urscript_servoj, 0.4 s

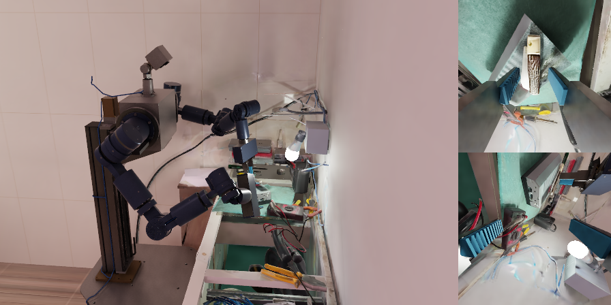R joints 132 -76 76 84 76 -78 23, 490 -227 122, 28 87 -39, -20 46 87, 92. L joints 8 108 125 51 -37 -114 -25, 440 34 93, 17 -10 -98, 37 93 -3, 40. Camera 526 -1714 845, -10 93 -34, 99 10 0
servoj([2.3047, -1.3329, 1.3343, 1.4605, 1.3253, -1.3686, 0.4032]) # right
rq_move(0) # right
servoj([0.1319, 1.8788, 2.1879, 0.8872, -0.6510, -1.9830, -0.4435]) # left
rq_move(145) # left

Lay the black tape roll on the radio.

servoj([0.0961, 1.8861, 2.1691, 0.8686, -0.6582, -2.0066, -0.4400]) # left
rq_move(144) # left
